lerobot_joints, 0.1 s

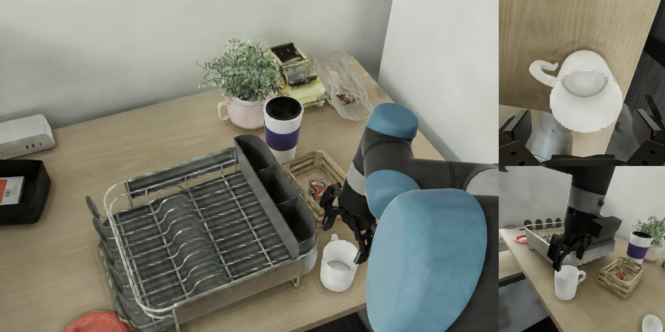R joints -210 -87 125 -121 -81 49, 431 -51 117, -3 20 -98, -98 -17 0, 85. Camera -48 353 972, 63 -28 -73, -40 -92 0
{"j1.pos": -210.0, "j2.pos": -86.5, "j3.pos": 125.3, "j4.pos": -121.2, "j5.pos": -81.1, "j6.pos": 49.3, "grip.pos": 100}

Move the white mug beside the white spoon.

{"j1.pos": -210.2, "j2.pos": -87.1, "j3.pos": 125.9, "j4.pos": -121.1, "j5.pos": -81.0, "j6.pos": 49.2, "grip.pos": 100}
